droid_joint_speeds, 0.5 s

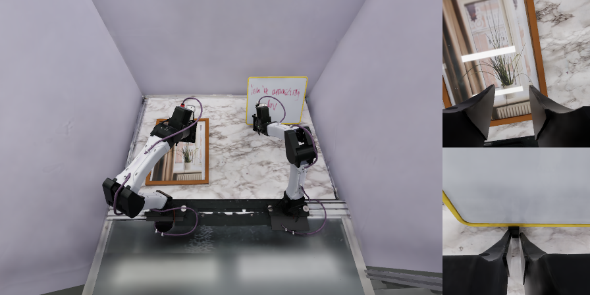R joints 16 117 72 2 10 8, 495 -190 31, 74 4 -67, 5 -100 0, 13. L joints -27 73 73 -49 -11 -14, 297 187 219, 65 -10 -75, -15 -99 0, 48. Camera -187 38 959, 49 -1 -87, 0 -100 1

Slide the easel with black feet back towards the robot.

[0.00, 0.00, 0.01, -0.01, 0.01, 0.01, 1.00, 0.00, 0.00, 0.00, 0.00, 0.00, 0.00, 0.43]
